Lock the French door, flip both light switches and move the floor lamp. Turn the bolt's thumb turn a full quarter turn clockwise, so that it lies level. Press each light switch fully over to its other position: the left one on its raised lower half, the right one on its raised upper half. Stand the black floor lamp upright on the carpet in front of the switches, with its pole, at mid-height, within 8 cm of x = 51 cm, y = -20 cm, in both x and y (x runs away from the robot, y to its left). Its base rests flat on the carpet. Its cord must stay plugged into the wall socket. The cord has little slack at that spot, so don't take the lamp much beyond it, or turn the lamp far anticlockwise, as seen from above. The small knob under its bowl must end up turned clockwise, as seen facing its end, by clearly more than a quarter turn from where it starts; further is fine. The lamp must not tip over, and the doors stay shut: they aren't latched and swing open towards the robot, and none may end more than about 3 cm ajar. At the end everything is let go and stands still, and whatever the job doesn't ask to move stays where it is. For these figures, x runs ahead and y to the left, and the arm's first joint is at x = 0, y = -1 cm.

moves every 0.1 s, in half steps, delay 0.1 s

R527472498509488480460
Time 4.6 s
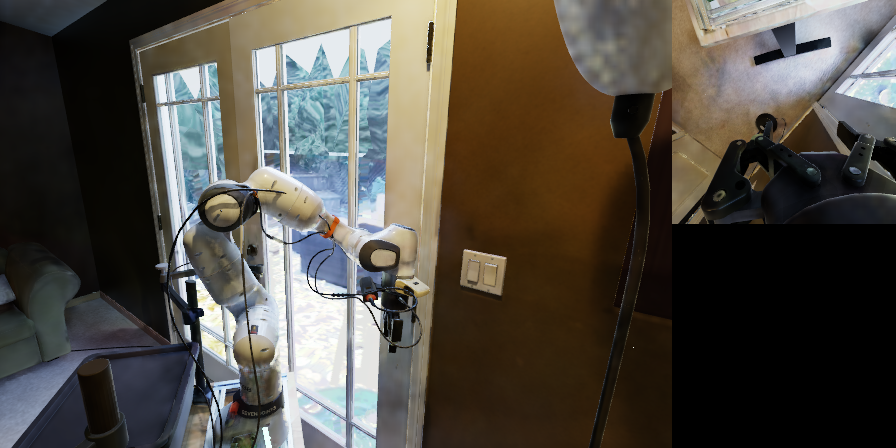C515 R535649460490599488500512599085e433539441

R555442498519478461460
R576416495527468444460
R576398490532462437460
R569394491535460433460
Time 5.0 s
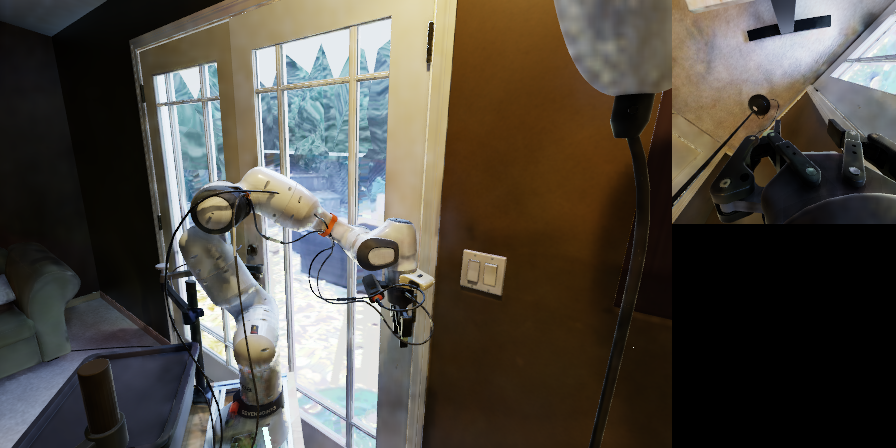C515 R545642459507600495492505600060e429540439

R567394495535458430460
R566398498535458430460
R567400500534456431463
R568402501534456431472
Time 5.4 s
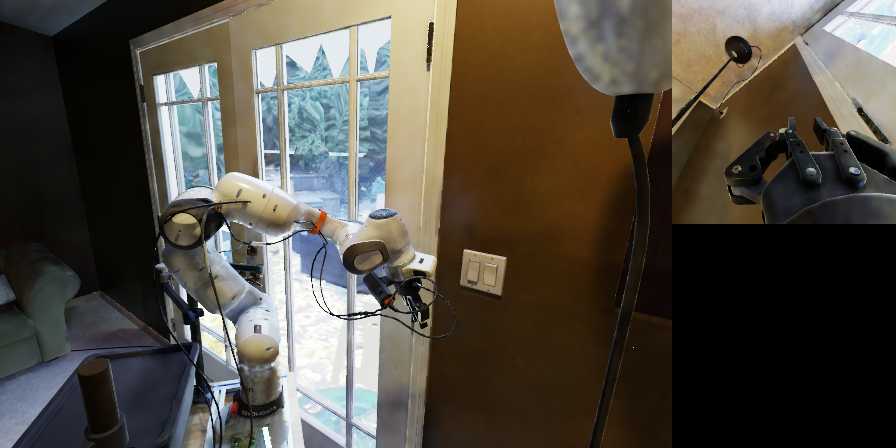C515 R559626458539591516472495596024e419544430

R571402502534458431481
R572402504534458431490
R572402504534458431500
R573402510535458433500
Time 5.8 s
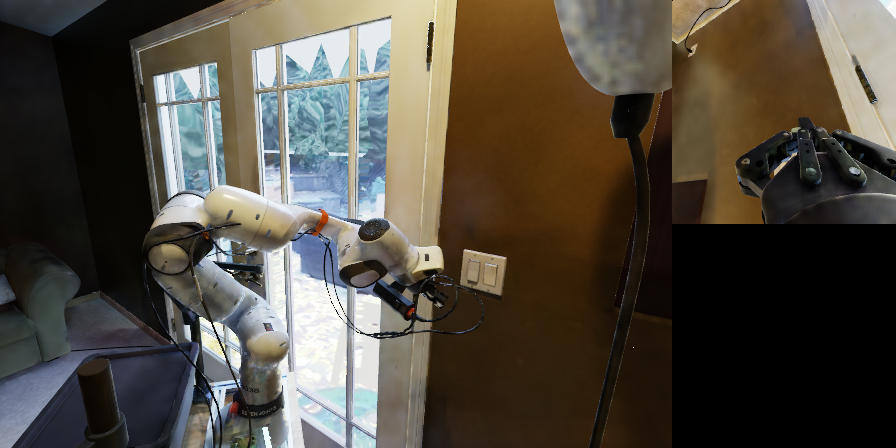C515 R571612457561569539452493587000e420549412

R578398514536458432500
R585424549536466439500
R593454582536476446500
R565480578528484465500
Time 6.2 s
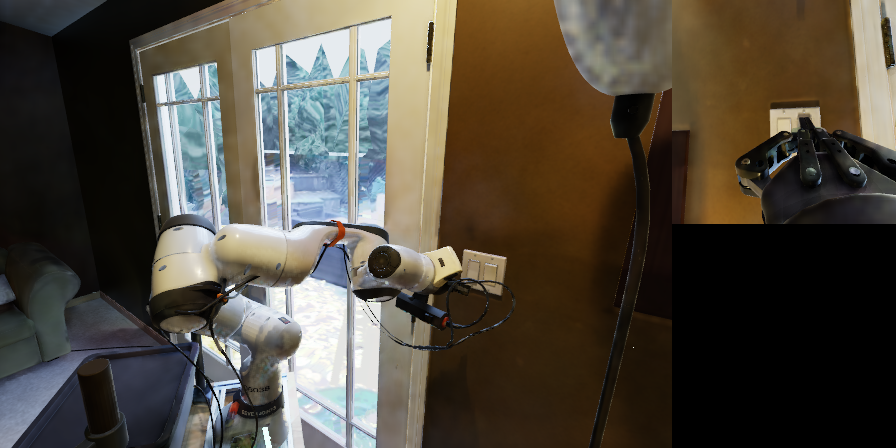C515 R584600459570540558436499577000e433561387

R538492556518490480500
R515488521510494489500
R507482491505500492500
R505484481500502493500
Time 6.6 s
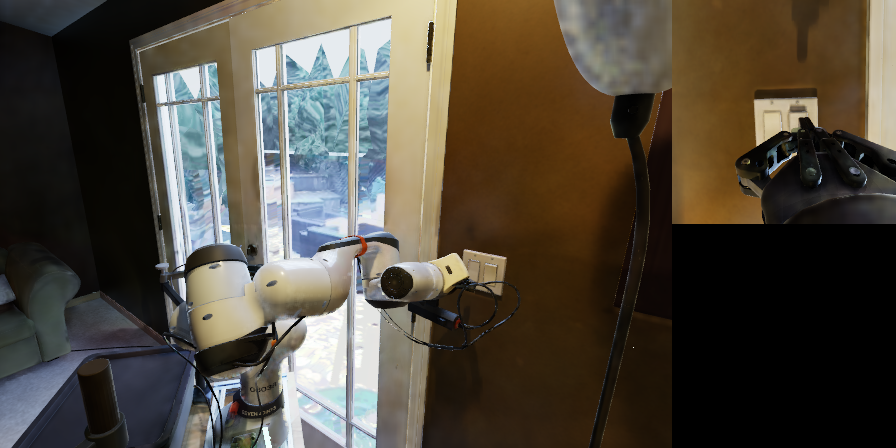C515 R590600469570528566432498573000e450571376

R502488485500500493500
R501494490
R500496496
hold
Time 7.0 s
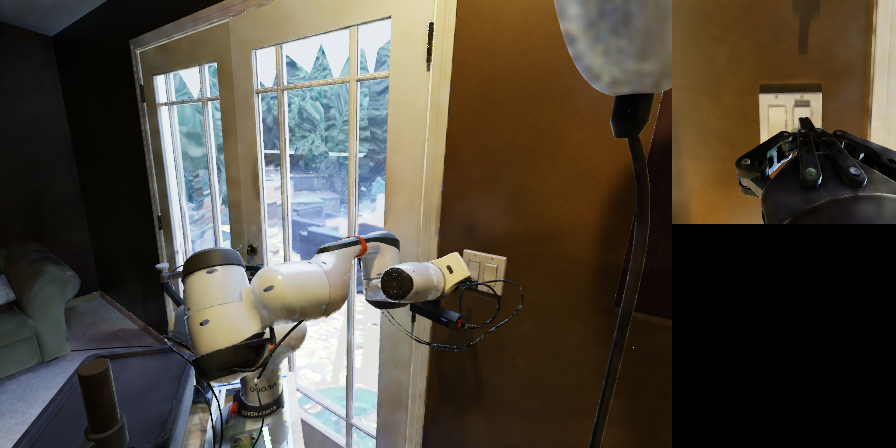C515 R591598467571526566432500573000e449572375

hold
R499506503
R499506503
R499504503
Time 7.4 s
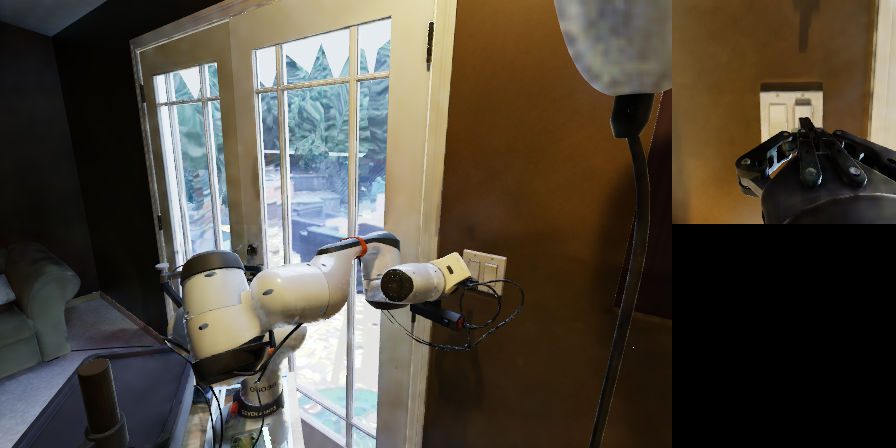C515 R591598467571525566432500573000e449573374

R499504503
R498504504
R499502503
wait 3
R505504504
R510506508
R511506510
R515506510
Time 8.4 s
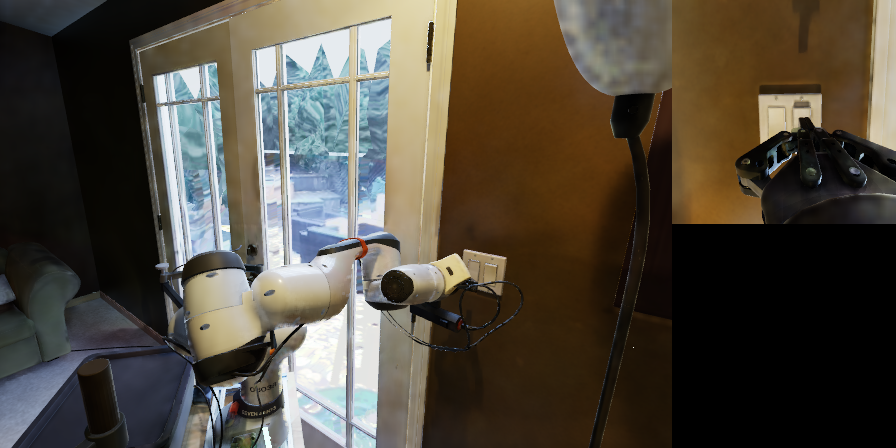C515 R591599468570526566432500573000e450573374

R517506509
R517504506
R520502507
R522502506
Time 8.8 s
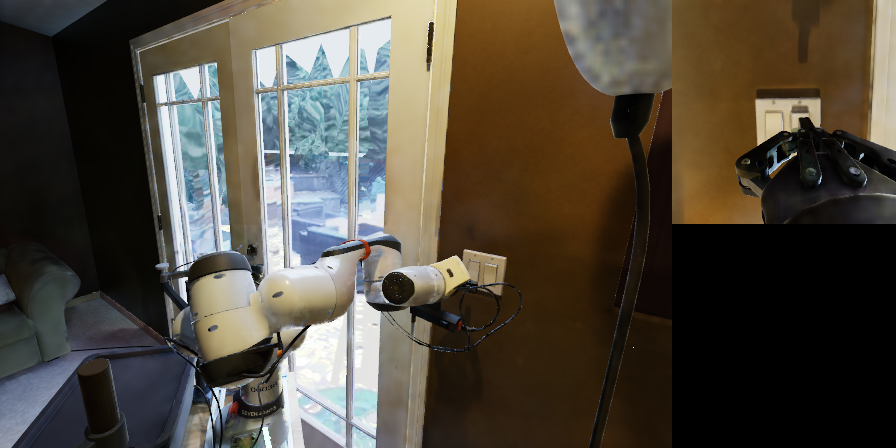C515 R591601469570526566431499573000e453573374

R522500506
R524500505
R524500505
R523500503
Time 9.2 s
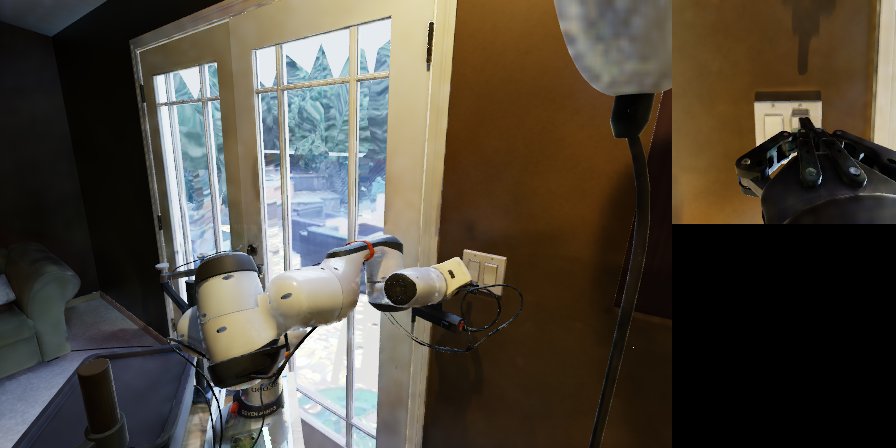C515 R593602471570526567431499573000e455574374

R524500505
R525500506
R523498507
R524496509
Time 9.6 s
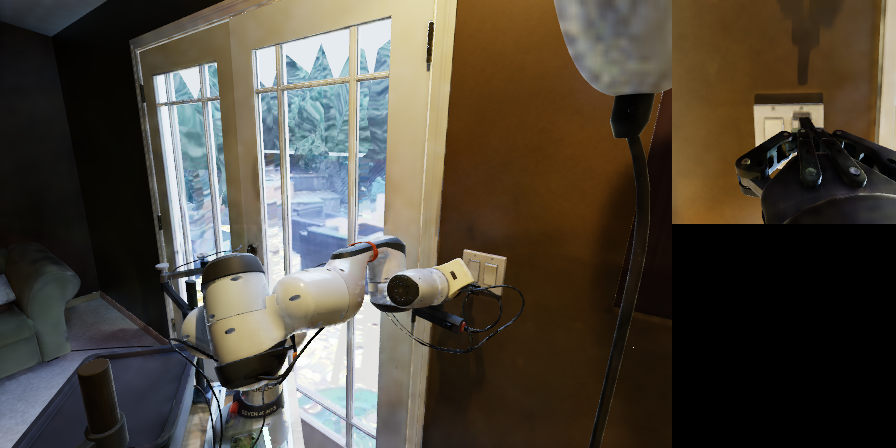C515 R594603472570525567431499573000e458574374

R524494509
R523494507
R523494507
R526494508
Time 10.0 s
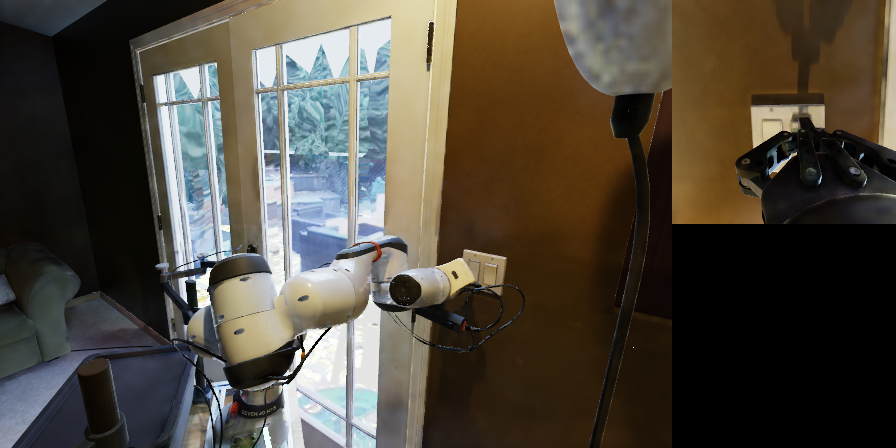C515 R596603474570525567431498572000e461575374

R525494506
R525494506
R526494508
R500500500500500500500
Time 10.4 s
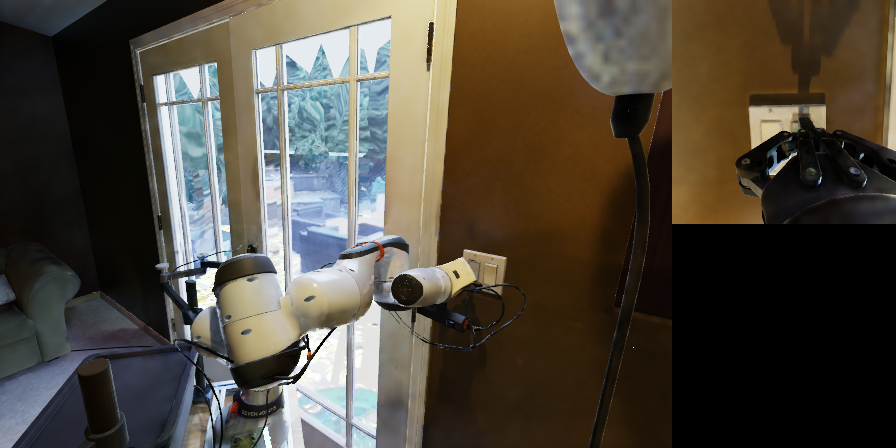C515 R597603476570525567431498572000e463575375

hold
hold
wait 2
R501494495
R500492488
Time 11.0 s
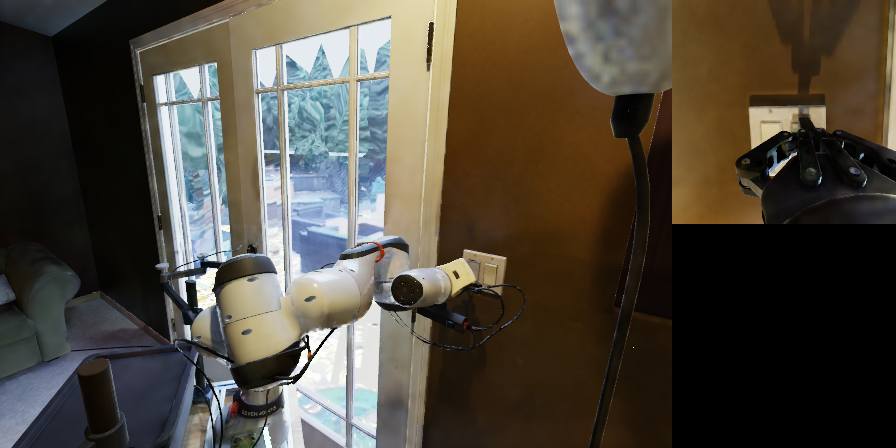C515 R597604476570525567431498572000e463575375

R501492486
R500490481500502500500
R500486477
R500486477
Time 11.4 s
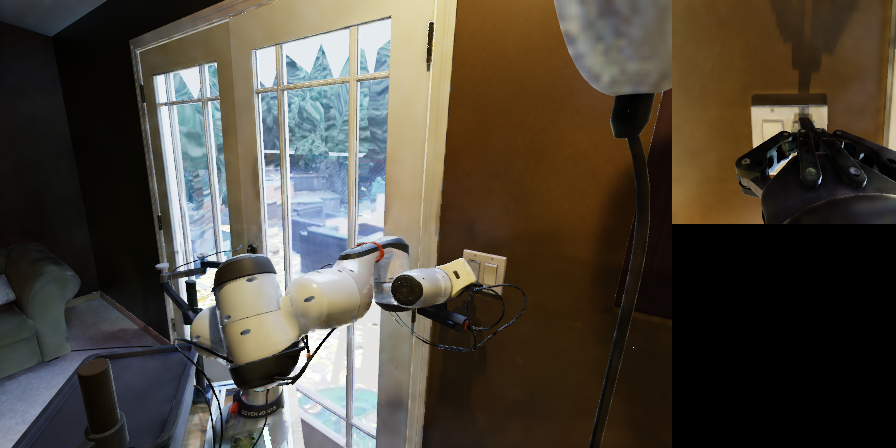C515 R597604475570525567431499573000e463575375

R500484477498500501500
R499480479
R499480482
R501480483
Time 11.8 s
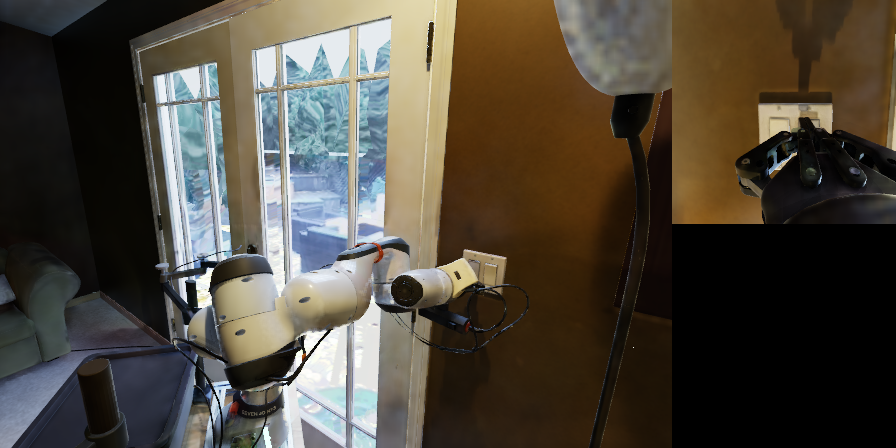C515 R598603472571524566432500574000e461575374

R504480484
R505482485
R506480487
R508480486
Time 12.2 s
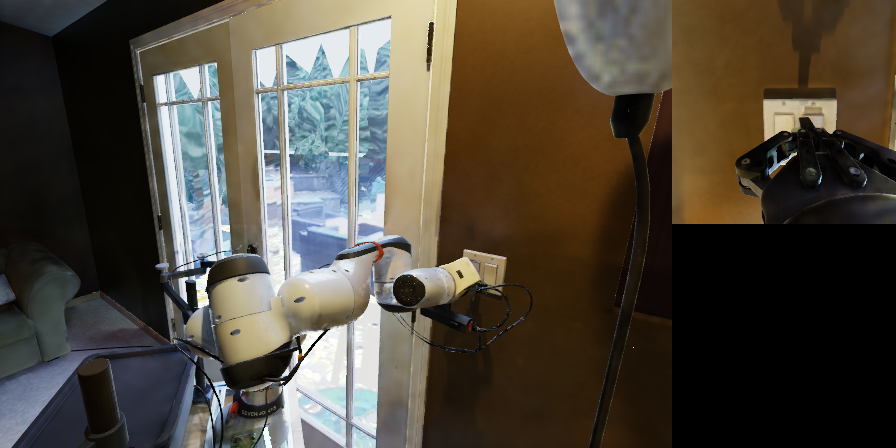C515 R598601470571524566432500573000e460575374

R507480489
R509480488
R509480488
R509482488
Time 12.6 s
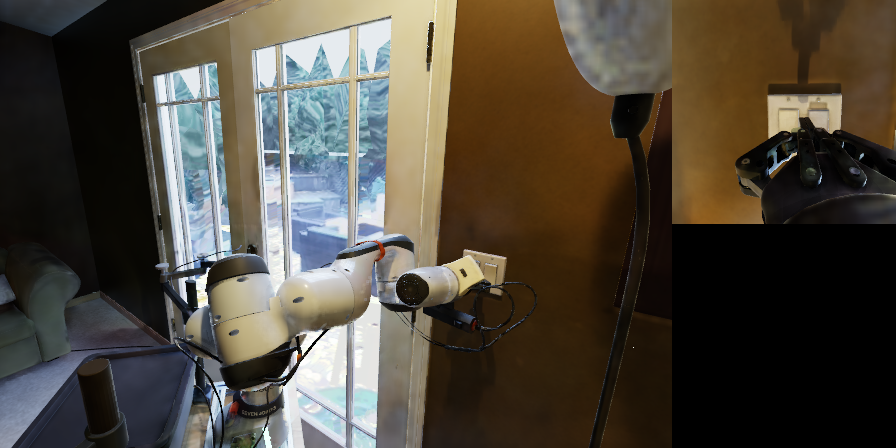C515 R600599469571524566432500573000e460575374

R509482488
R511482487
R509484488
R512484488
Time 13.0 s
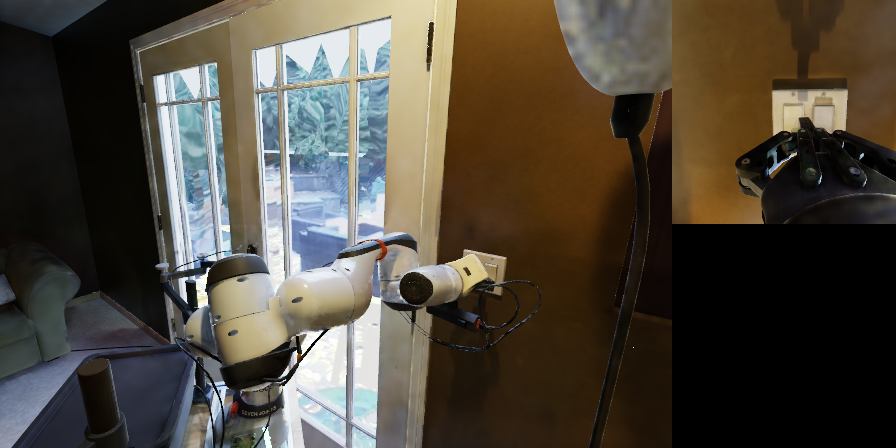C515 R601597467571523566432500573000e460575374

R512484488
R512484488
R513484490
R513484490496500505500
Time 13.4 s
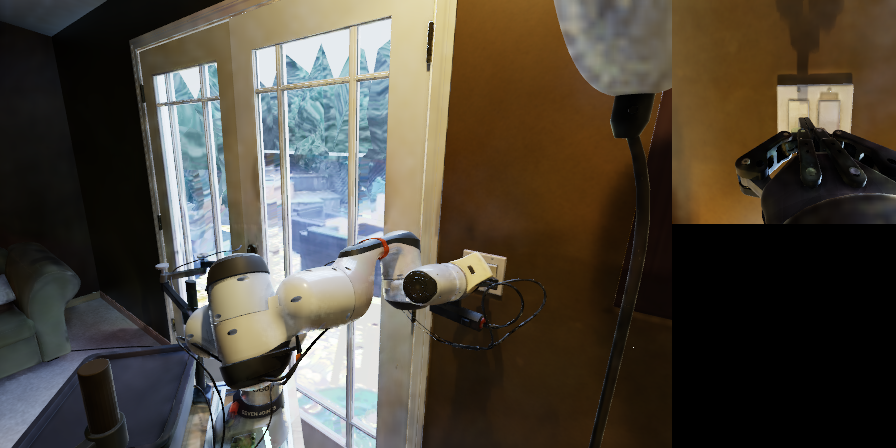C515 R603596466571523567432500573000e460574374

R512486493496500505500
R513488499496500505500
R515490505496500505500
R515492510497500507500
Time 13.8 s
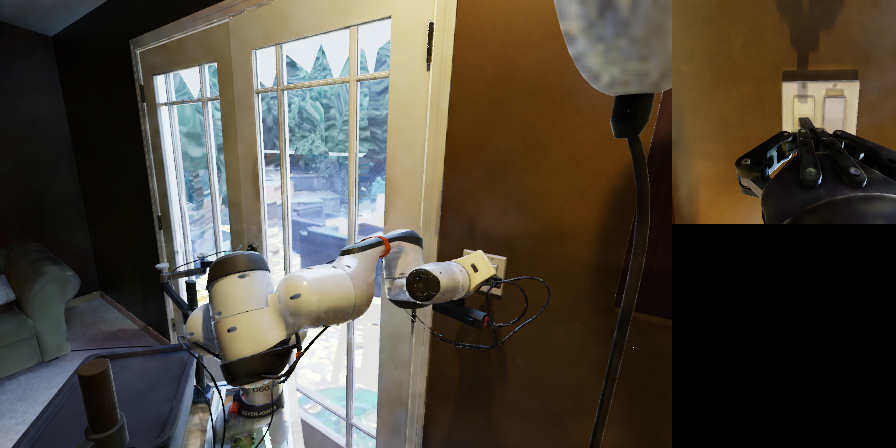C515 R604594465572523566432501573000e460574375

R516494516
R517494518
R520496518
R521496516
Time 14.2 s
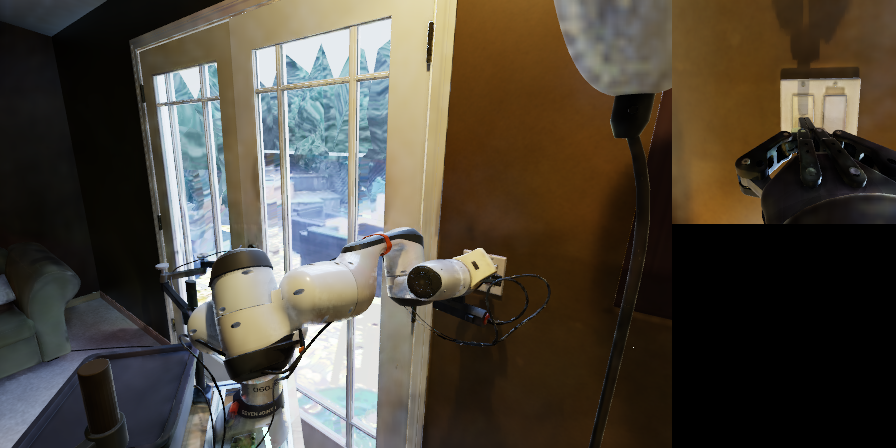C515 R605594467571523566432501573000e461572376

R523498515
R524498514
R524496514
R526496517
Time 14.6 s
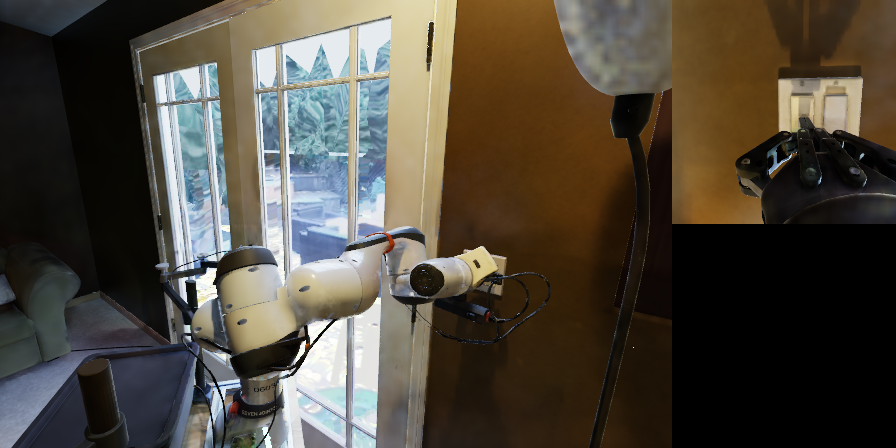C515 R606594468571524567431501573000e463572377

R500500500500500500500
hold
hold
hold
hold
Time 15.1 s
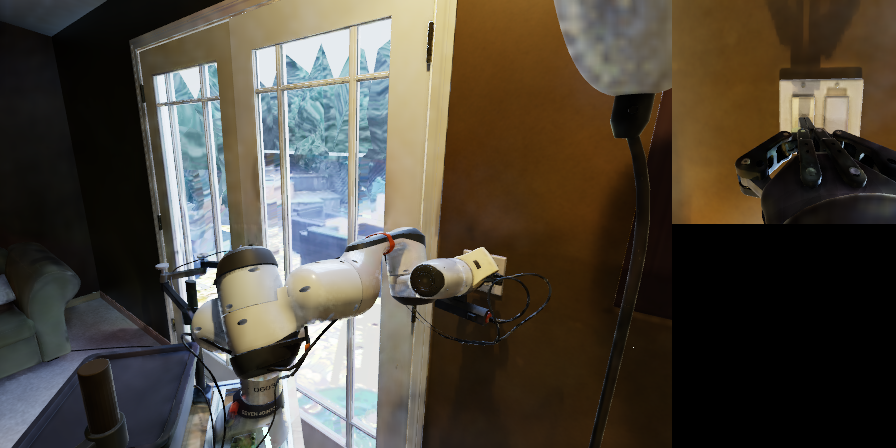C515 R606594468571524567431501573000e463572377

hold
hold
hold
R468486458503500501540
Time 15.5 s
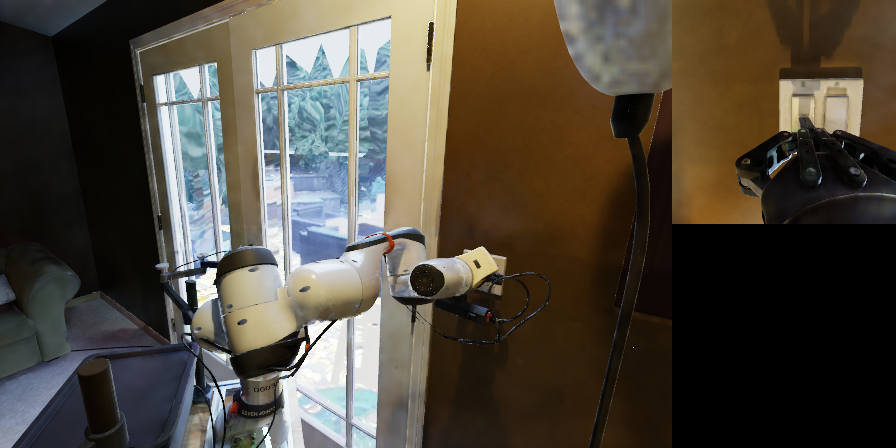C515 R606594468571524567431501573000e462572377

R436472415502500499540
R421438379502506496540
R415410360503510493540
R428384366506516490540
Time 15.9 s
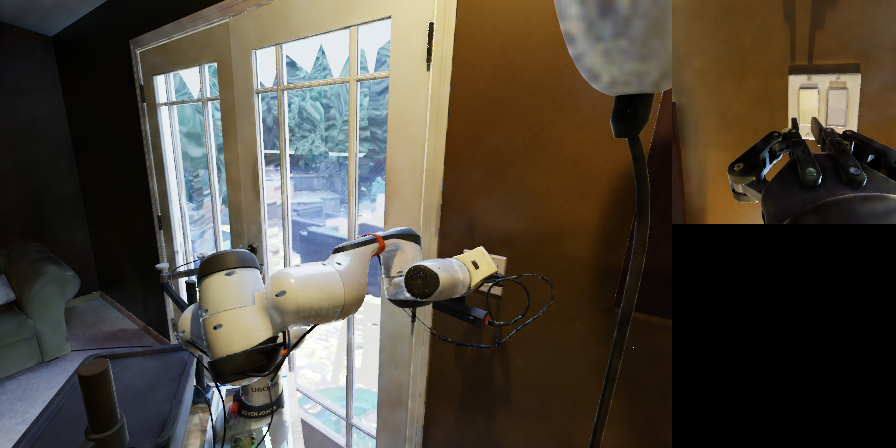C515 R602589457573522564434501575025e453573375

R443374380506520490540
R458370394506520490540
R469370400506522490540
R477366398506522490531
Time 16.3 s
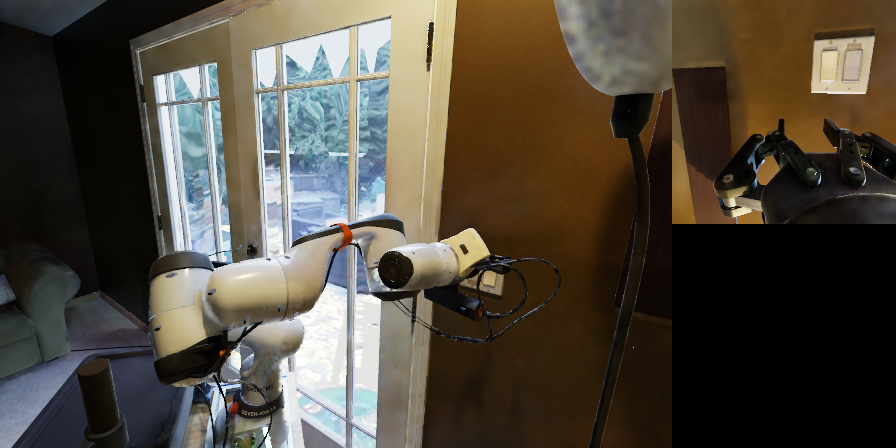C515 R594569437582514556444503583059e434573376

R479364394506524490522
R481362390506524490514
R483362389506524490506
R486364390504526491500
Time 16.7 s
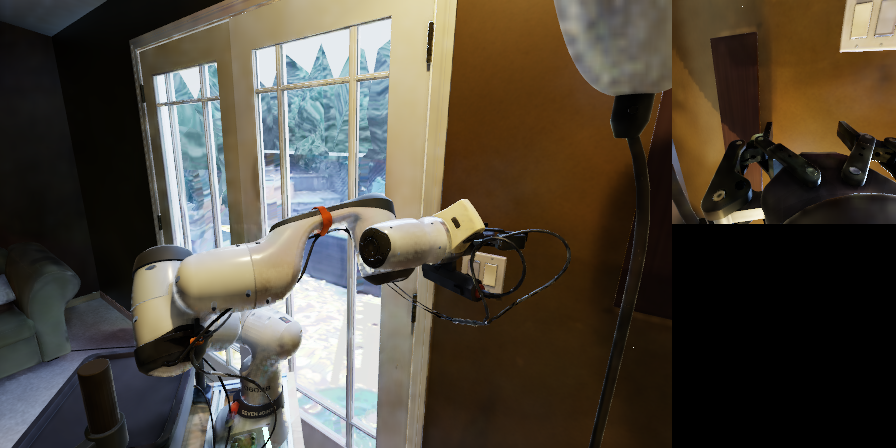C515 R590548420590504544455503590085e426571379

R490366392504526491500
R492366393503526493500
R495366394503528493500
R498364394501528495500
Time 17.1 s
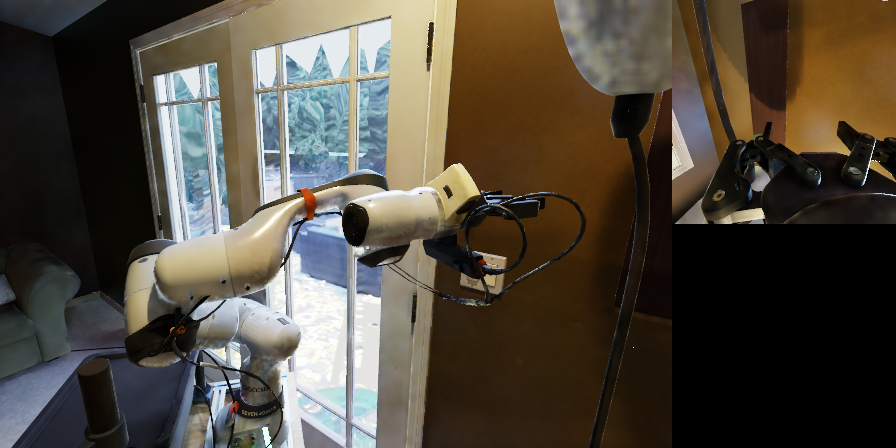C515 R586527402594494532468501595085e422569382

R501362395501530495500
R501360395502530496500
R503358396504530495500
R509400432502522499500
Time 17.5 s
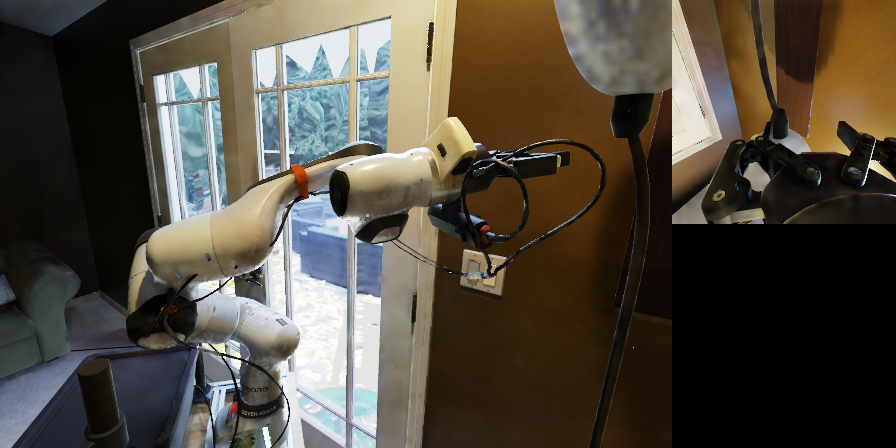C515 R583506384597485518481499598085e422564387

R516442467499514503500
R520480495497506507500
R521498504498504508500
R516502504498502508500
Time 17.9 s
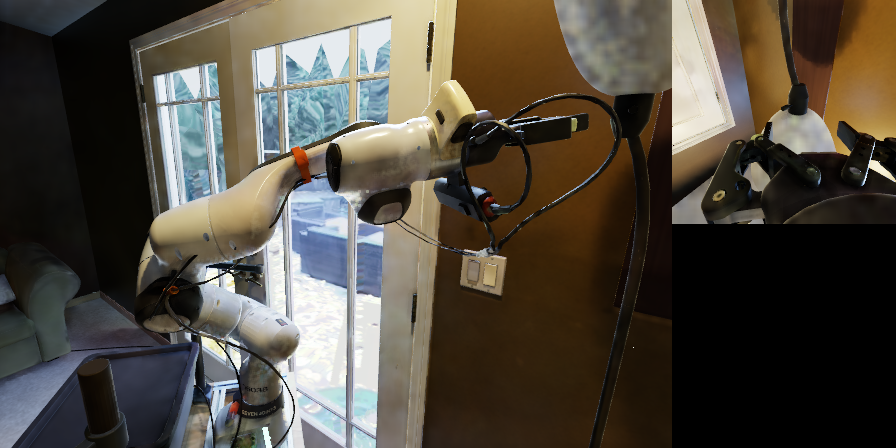C515 R583496377598482511488499599085e424560391

R514502504498502508500
R512500505498502508500
R508500502
R505500501
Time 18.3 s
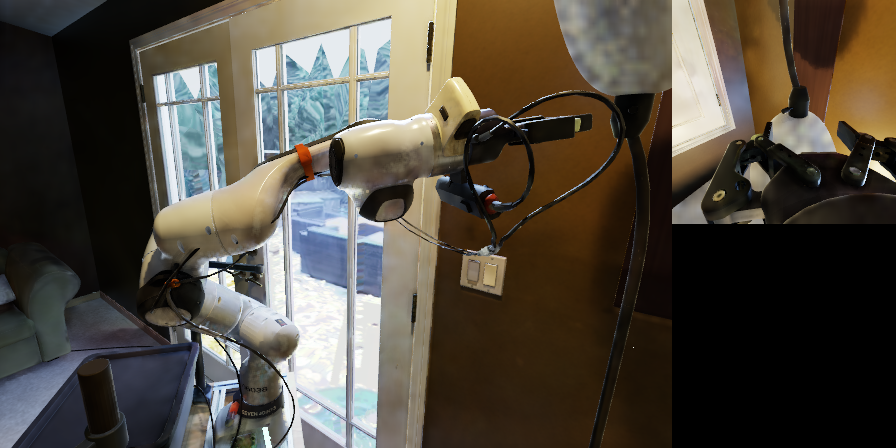C515 R584496377598485511489500599085e425558393

hold
R498498504
R495498503
R493498504
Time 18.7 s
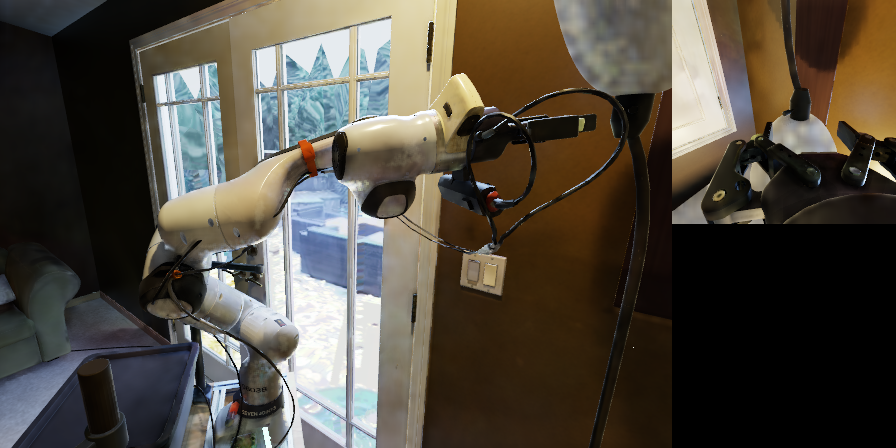C515 R585496377599487510490500600085e425556395

R493498504
R496498505
R496500505
R497502502
R497502502
R497502502
R498502504
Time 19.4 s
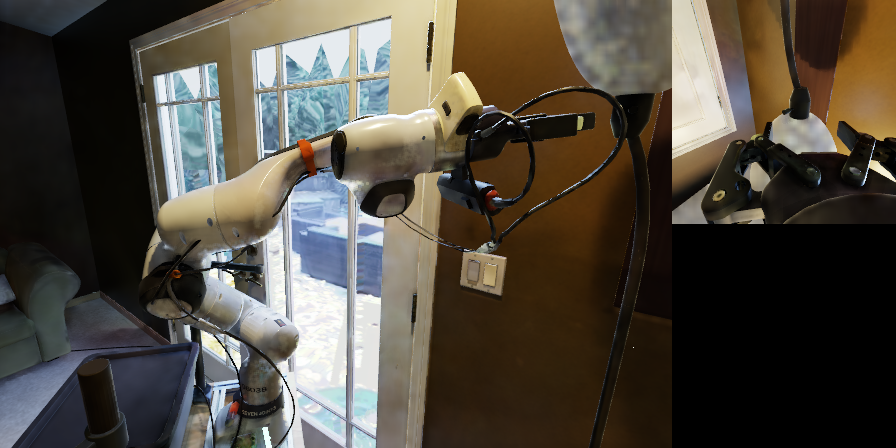C515 R585496377599487510490499600085e425556395

R498502504
R500504504
R500504504
hold
